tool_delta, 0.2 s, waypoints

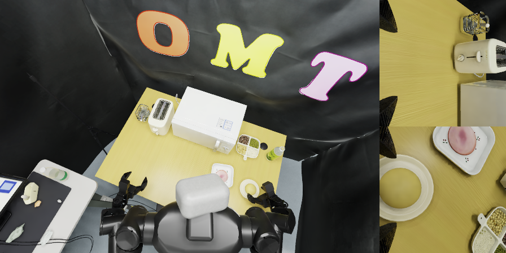R 437 1270 128, -20 87 46, 92 0 40, 92. L -288 1202 216, 24 58 78, 95 3 -31, 92. Camera 1343, 2 91 41, 100 -2 0

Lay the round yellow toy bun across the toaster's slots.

R495496514501499500500
